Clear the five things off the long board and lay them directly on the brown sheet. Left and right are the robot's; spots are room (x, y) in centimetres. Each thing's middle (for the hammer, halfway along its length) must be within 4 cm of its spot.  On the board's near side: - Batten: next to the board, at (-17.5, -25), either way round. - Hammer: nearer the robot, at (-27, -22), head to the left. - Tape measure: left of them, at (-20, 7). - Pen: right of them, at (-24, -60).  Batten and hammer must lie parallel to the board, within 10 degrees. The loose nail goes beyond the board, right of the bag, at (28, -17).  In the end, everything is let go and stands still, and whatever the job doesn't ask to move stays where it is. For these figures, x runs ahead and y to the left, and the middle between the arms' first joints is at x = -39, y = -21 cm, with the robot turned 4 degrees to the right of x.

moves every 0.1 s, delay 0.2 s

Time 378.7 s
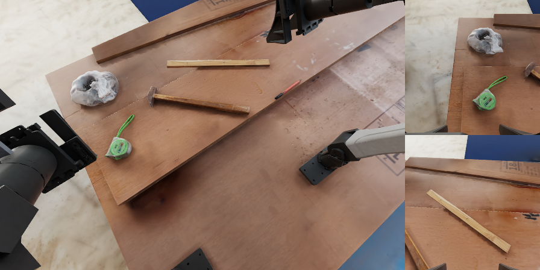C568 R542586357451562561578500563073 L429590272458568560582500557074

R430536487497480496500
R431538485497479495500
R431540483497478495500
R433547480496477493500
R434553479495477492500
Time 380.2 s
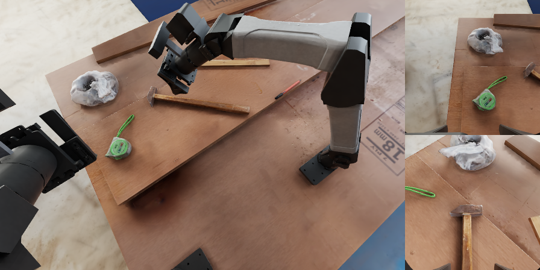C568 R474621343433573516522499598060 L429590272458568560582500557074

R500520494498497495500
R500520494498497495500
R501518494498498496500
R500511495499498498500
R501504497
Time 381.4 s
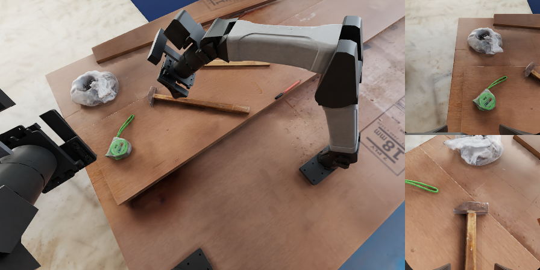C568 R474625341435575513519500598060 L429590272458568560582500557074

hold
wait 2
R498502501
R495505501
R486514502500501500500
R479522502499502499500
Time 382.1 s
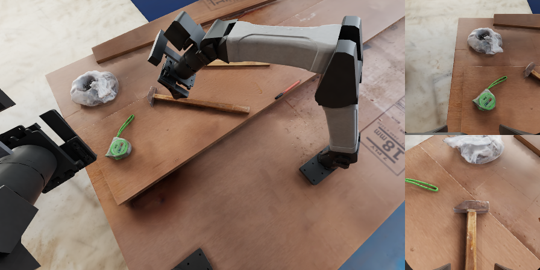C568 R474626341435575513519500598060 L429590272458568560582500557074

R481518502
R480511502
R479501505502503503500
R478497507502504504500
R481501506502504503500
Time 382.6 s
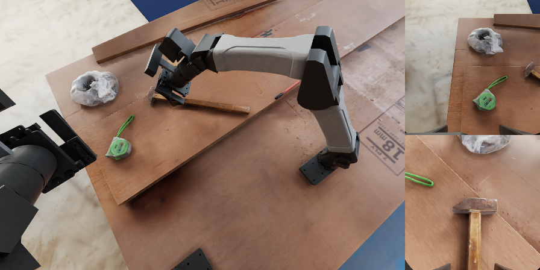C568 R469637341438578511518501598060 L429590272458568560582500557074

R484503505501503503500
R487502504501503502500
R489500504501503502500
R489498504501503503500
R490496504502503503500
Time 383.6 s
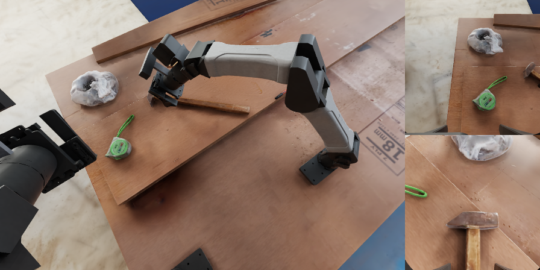C568 R463640342435575513519500598060 L429590272458568560582500557074

R498507500
R499505500
R499505500
R499504500
R499505500
R499504500
R499503500
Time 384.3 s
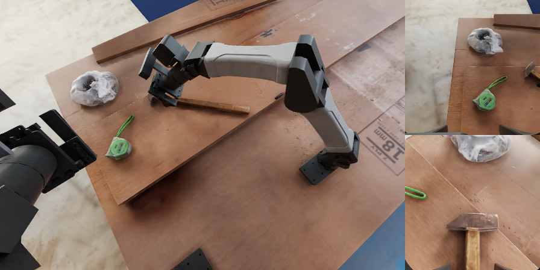C568 R463641343435575513520500598060 L429590272458568560582500557074

R499502501
R499502500
R499502500
R499502501
R499502500
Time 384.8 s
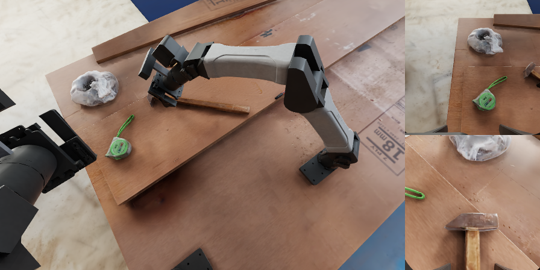C568 R463641343436575514521500598060 L429590272458568560582500557074

hold
R500502500
R500499500
R500497500
R501497500500500499460
R501497500500500499460
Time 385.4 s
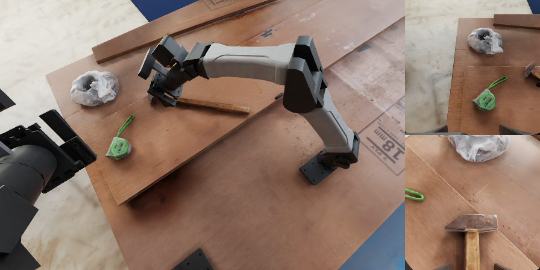C568 R462641343436575514521500598060 L429590272458568560582500557074

R501497498500499500460
R501497498500499500474
R502497499500500500479
R502497499500500500479
R502497500500500500479
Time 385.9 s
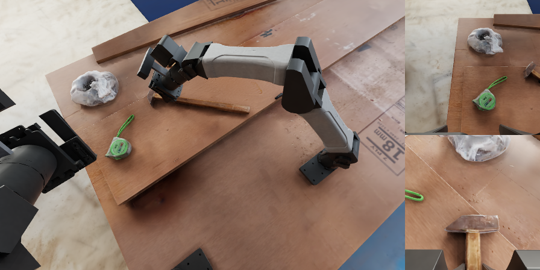C568 R462641343436576514521500598022 L429590272458568560582500557074

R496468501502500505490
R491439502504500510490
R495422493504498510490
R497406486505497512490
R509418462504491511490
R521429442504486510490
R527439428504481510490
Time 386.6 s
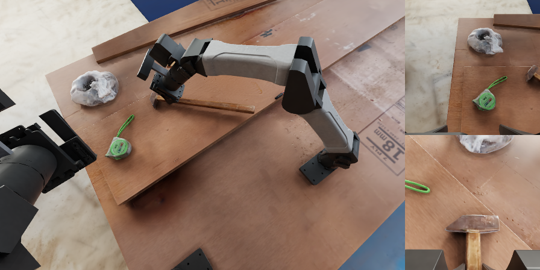C568 R466638337441580511519501598021 L429590272458568560582500557074

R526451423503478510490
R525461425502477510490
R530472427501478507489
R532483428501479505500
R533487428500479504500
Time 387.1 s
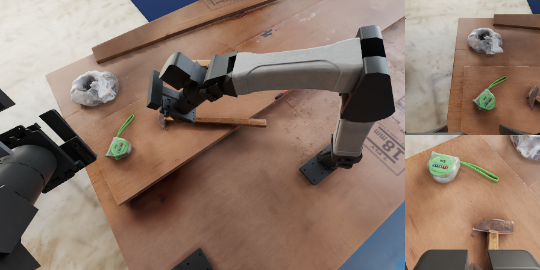C568 R478629306437578496494501600000 L429590272458568560582500557074

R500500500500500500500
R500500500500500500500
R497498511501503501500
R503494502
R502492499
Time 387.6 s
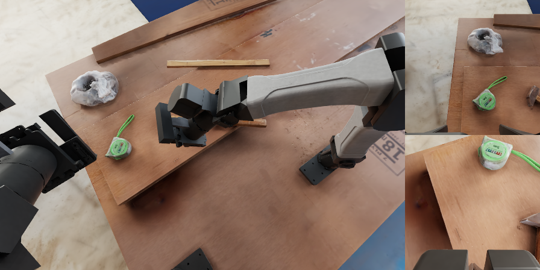C568 R483633293441580488483502599000 L429590272458568560582500557074

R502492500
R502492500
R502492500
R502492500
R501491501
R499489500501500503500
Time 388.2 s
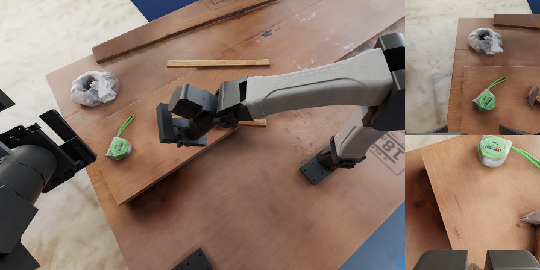C568 R484634293442580488483502598000 L429590272458568560582500557074

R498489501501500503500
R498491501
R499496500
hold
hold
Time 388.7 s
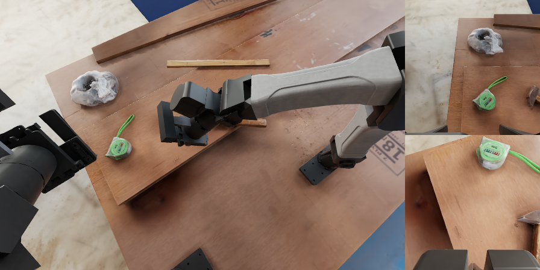C568 R484631293440579489483501598000 L429590272458568560582500557074

hold
R491488508500502503514
R483475517501503505509
R485474537502508500529
R488478556503513495517
R494493571503517490536
R498509574502518486521
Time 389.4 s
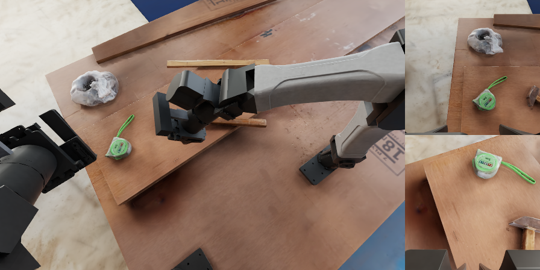C568 R481621299438578492487500599034 L429590272458568560582500557074

R505525555500514484520
R509532536499510485505
R508528518498505489500
R502519510498503493500
R498511506499501497500
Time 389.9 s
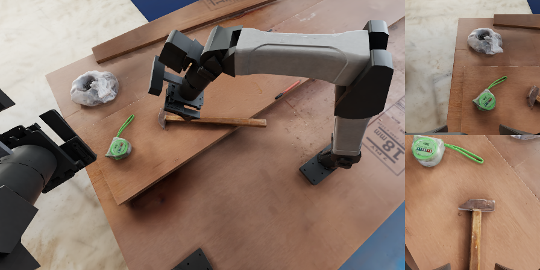C568 R485625319453588503505499600061 L429590272458568560582500557074

R496509506
R497510505
R497510505
R498510505
R500508504
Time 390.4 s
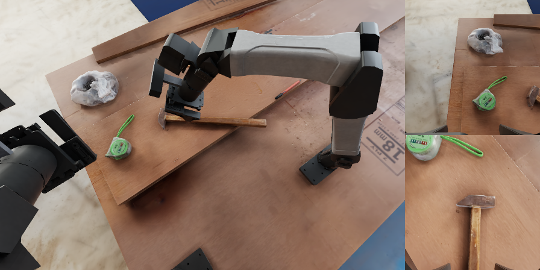C568 R484626319454589503505499600061 L429590272458568560582500557074

R501504504
R500500502
hold
hold
hold
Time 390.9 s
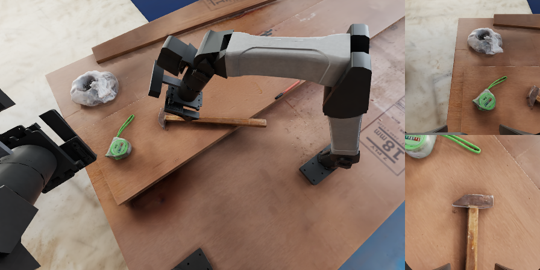C568 R484628320455589503506500600061 L429590272458568560582500557074

hold
R499504499
R496506499500501499500
R490513500
R485519499500502499500
R483521499500503499500
R483519499500504500500
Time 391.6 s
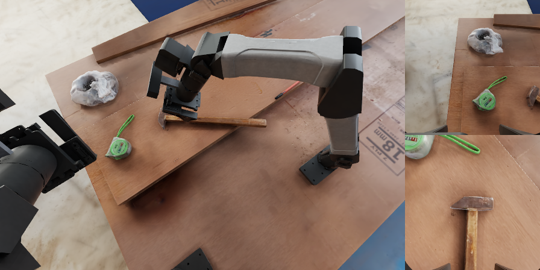C568 R482631321457590502506500600061 L429590272458568560582500557074

R485512498501503502500
R487508496
R488506495
R490507494
R492508494
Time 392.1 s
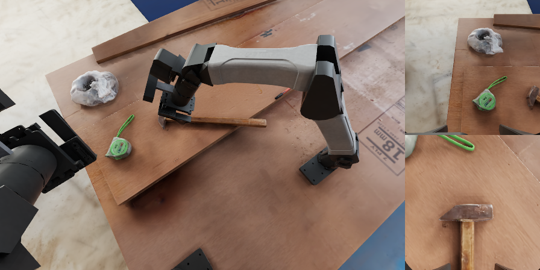C568 R478638322457590504510500600061 L429590272458568560582500557074

R492508495
R493505495
R495506495
R495506494
R496507494
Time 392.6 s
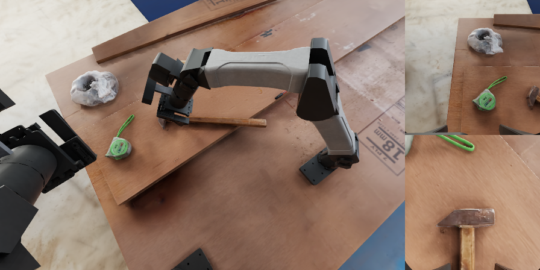C568 R477640322457590504510500599061 L429590272458568560582500557074

R497509494
R498509493
R499508493
R500507493
R500506493
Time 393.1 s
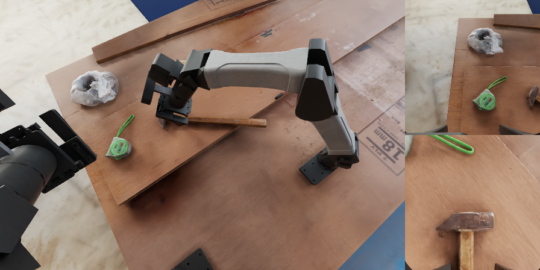C568 R476641323456590505510500599061 L429590272458568560582500557074

R500507493
R502507493
R503507495
R503505498
R503503500
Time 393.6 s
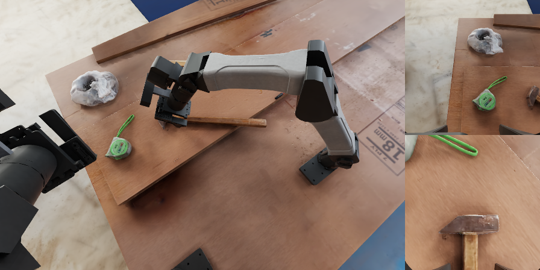C568 R475642321456590505510499600061 L429590272458568560582500557074

R503503500
R503503500
R503501500
R503498500
R503498500499501498460
R502498500499501498460
R501498500499500499460
R499498500499499500474
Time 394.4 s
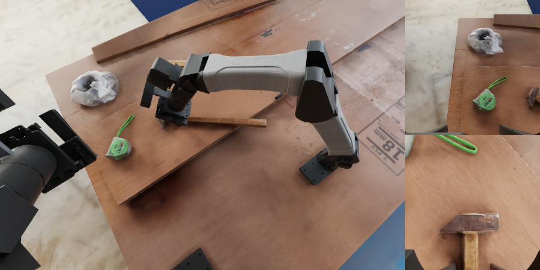C568 R476642321457590506511499599027 L429590272458568560582500557074

R499498500499500500479
R499498500499500500479
R499498500499499500479
R492476501500500505490
R485453502502500510490
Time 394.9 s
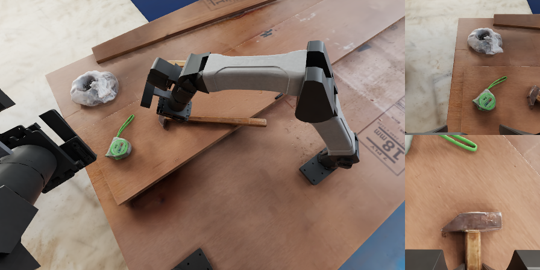C568 R476642321458590506511499599022 L429590272458568560582500557074

R488435496503499511490
R489418490503498514490
R504432467502492510490
R518448445501486507490
R525458428501480507490
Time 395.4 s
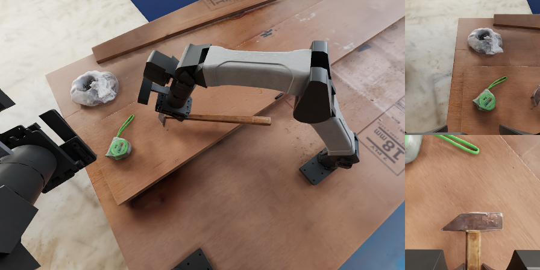C568 R478635318460592504509500600022 L429590272458568560582500557074

R523465423501477509490
R519469425500476510490
R521471430500476510490
R521471432500477510490
R521471432500477510490
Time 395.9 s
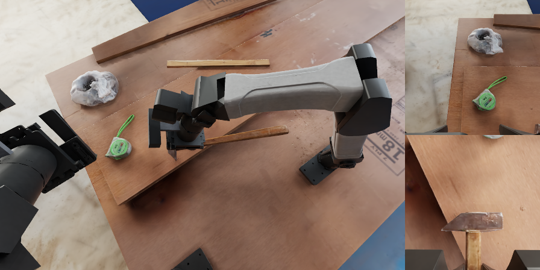C568 R490634286465593492482502598022 L429590272458568560582500557074

R520474431499477510490
R519477430498477510490
R516490442498481510490
R512502455498485510490
R505508476498491509490
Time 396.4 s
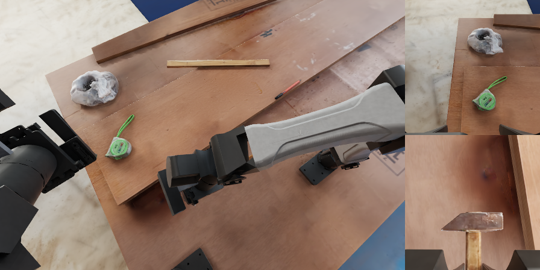C568 R500637257469593481453503588022 L429590272458568560582500557074

R501508490498495508490
R495505498498497509490
R494505499499498508490
R496503500499498506490
R495503500499498505490
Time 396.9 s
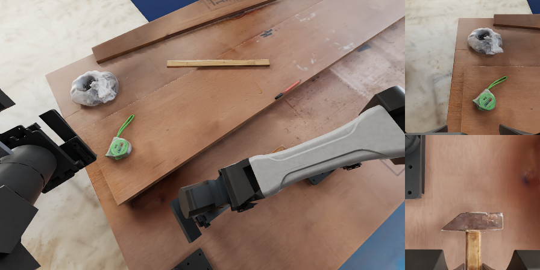C568 R503647250467592478447502585022 L429590272458568560582500557074

R495502500500498505490
R495502500500498505490
R496499500500498505490
R495497501499499505490
R496496501500499504490
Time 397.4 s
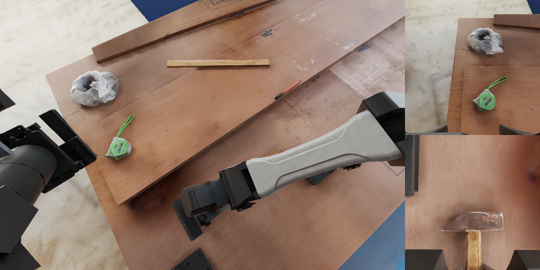C568 R503652250467591477447502585022 L429590272458568560582500557074

R496495501500499504490
R496495501500499504490
R496495501500499504490
R496495501500499504490
R496495501500499504490
R497495501500499504490
R498495501500499503490
R498495501
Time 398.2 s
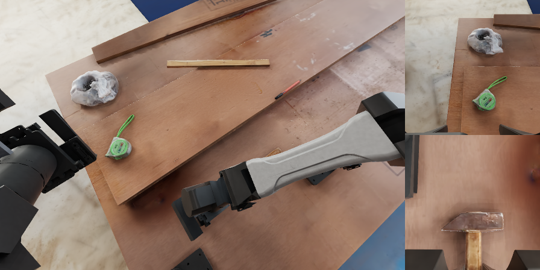C568 R502652250465591477447501585022 L429590272458568560582500557074

R498495501
R498495501500499502525
R498495501500499502525
R498494500500499502523
R502494501
R493473498499500505500
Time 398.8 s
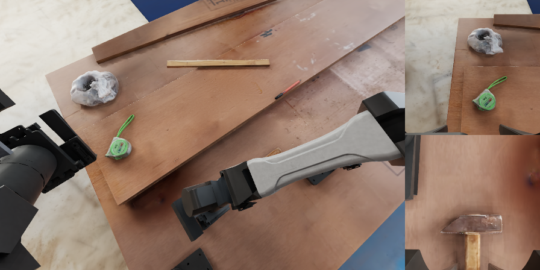C568 R501652250464590476446500584048 L429590272458568560582500557074

R484451496497500509500
R486433497497501510500
R485421497497501510500
R493420512497502509500
R497424526498504508500
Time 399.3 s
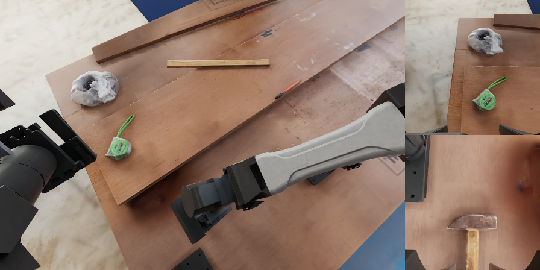C568 R501638250461589476445499584046 L429590272458568560582500557074

R508460551499507503500
R514492567499508499500
R518510575499509497504
R517517574499508496500
R511510569498506499505
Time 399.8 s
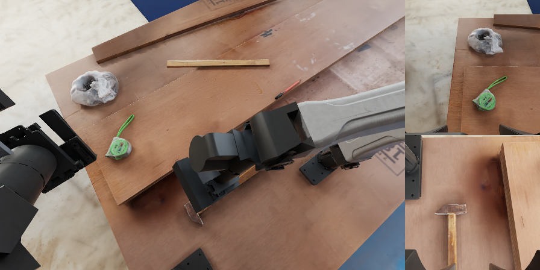C568 R505624272456588480455498589046 L429590272458568560582500557074

R507502568498506503500
R507500568498506504505
R508501568498506503500
R508501568498505503500
R507502569498505503500
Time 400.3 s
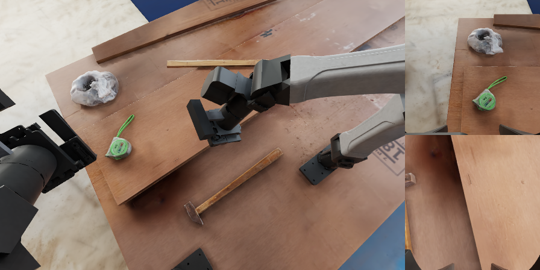C568 R509628304454587486470499595053 L429590272458568560582500557074

R504502569497505503500
R501502570497505503500
R500501571498505504506
R500500572498506504506
R501500572498506504506
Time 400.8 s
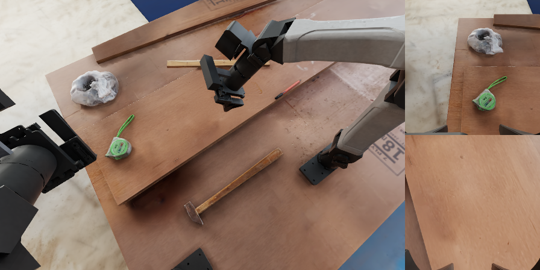C568 R514629335449586492482499598055 L429590272458568560582500557074

R501501573498507504500
R502502574498507504500
R502502574498507504500
R502503567499506504500
R501503560499506504500
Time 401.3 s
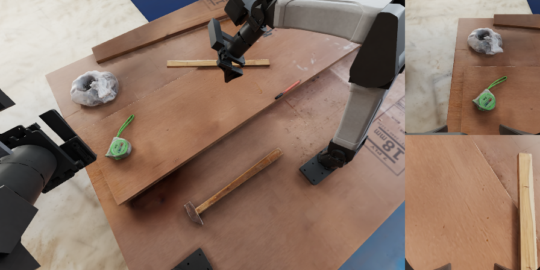C568 R517629367445584498495499600059 L429590272458568560582500557074

R499504542498504503505
R498504529498503503505
R497504514498501502500
R497504506
R498505503
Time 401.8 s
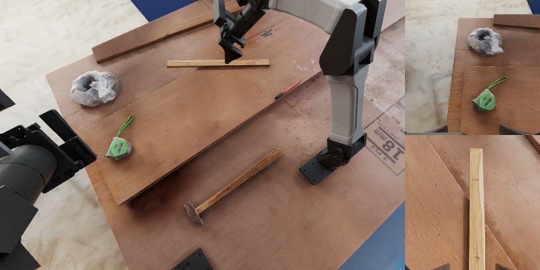C568 R519629384442581503502498600063 L429590272458568560582500557074

R498505502497500500500
R498506502497500500500
R498506503
R499506502
R501504501
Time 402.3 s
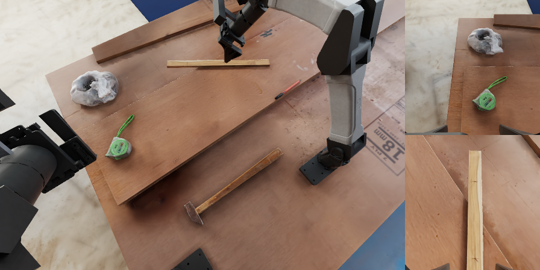C568 R518629384442581502501499600063 L429590272458568560582500557074

hold
hold
hold
hold
hold
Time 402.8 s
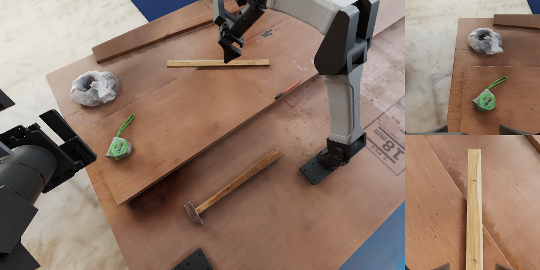C568 R518630385441581501501500600063 L429590272458568560582500557074

hold
R497503500
R494506500
R488513500
R483516500
R483515501
R482513498
R483509498
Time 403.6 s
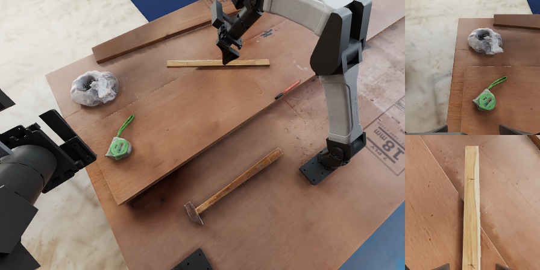C568 R516635386442581500502501600063 L429590272458568560582500557074

R486507499
R489505500
R491506500501502500500
R491507500
R492508498
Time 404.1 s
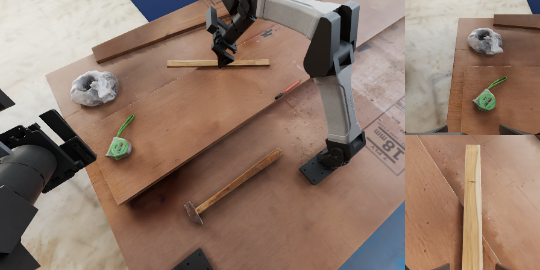C568 R513638386441581500501501600063 L429590272458568560582500557074

R494511495
R495513494
R497513494499500497500
R499513493499500497500
R499513493499500497500
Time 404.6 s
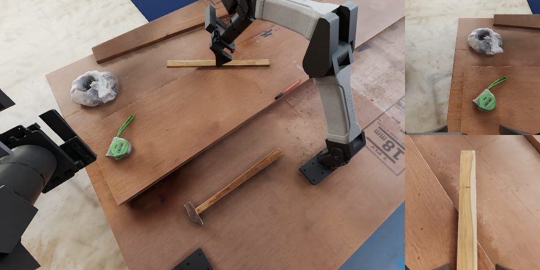C568 R511638388439580502502499600063 L429590272458568560582500557074

R499511493499500497500
R499511492499500497500
R499511492499500497500
R500509493499500497500
R500504496
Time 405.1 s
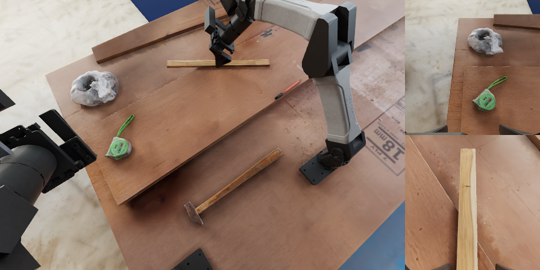C568 R511640387441580502502499600063 L429590272458568560582500557074

R500502498
R500502498
R500502498499501499460
R500502498499501499460
R500502497499500499460
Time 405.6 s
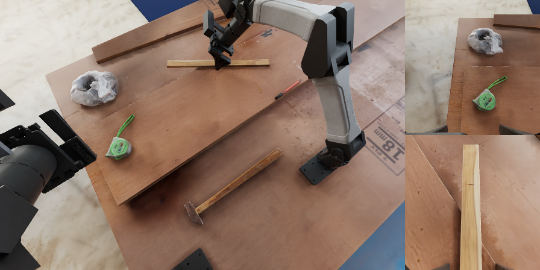C568 R511641386441581502502499600050 L429590272458568560582500557074

R500502497499500499472
R500501497499499500475
R500501497499499500475
R500501497499499500475
R496475502503499503490
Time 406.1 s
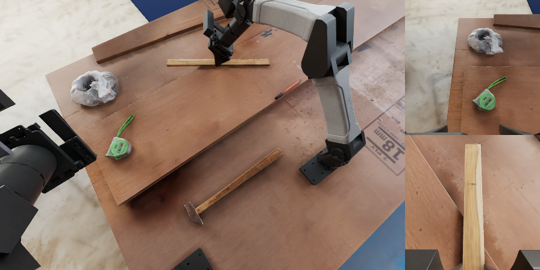C568 R511641386442581502503499600026 L429590272458568560582500557074

R491448506508499506490
R493430496508498506490
R492415490509497508490
R500432460506493506490
R504449438505489505490
R506465420503486504490
R503479418502484503490
